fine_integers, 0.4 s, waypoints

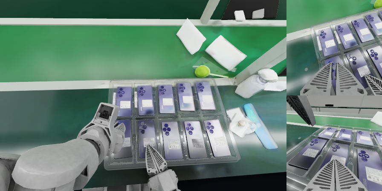R 477 -151 27, 82 25 -52, 29 -96 0, 0. L 562 -33 116, 39 -13 -91, -32 -95 0, 11. Camera 460 -100 611, 41 -6 -91, -6 -100 5
47650,-15140,2676,-25926,-3937,-14565,0,56158,-3341,11567,29672,-4941,6381,1144

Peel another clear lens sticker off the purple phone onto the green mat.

47571,-15268,2489,-25991,-3952,-14508,0,56054,-3141,11663,29692,-4882,6305,838
